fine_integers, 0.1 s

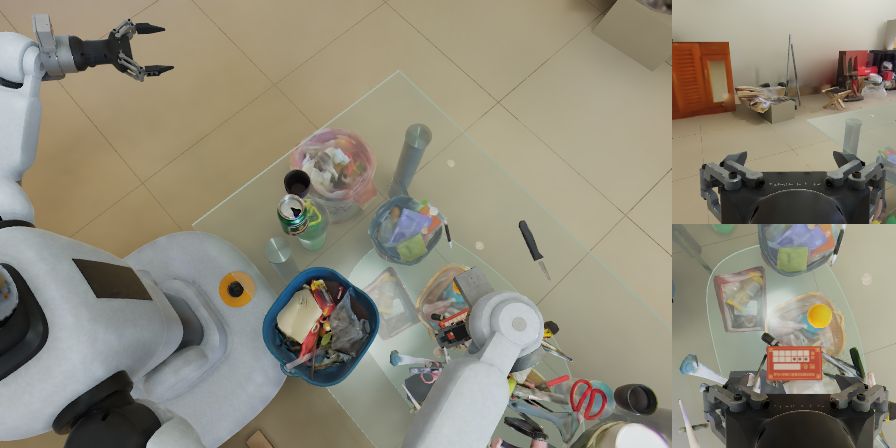R 529 -421 99, 10 -2 -99, 96 -25 11, 102. L 418 442 181, 89 -37 -26, -39 -92 0, 102. Camera 291 -295 1016, 18 22 -96, 77 -63 0
52907,-42057,9851,24192,18743,1081,10180,41817,44213,18057,22756,-4605,17437,10180

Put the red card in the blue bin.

53848,-42767,8057,24315,18556,907,10180,41817,44213,18057,22756,-4605,17437,10180
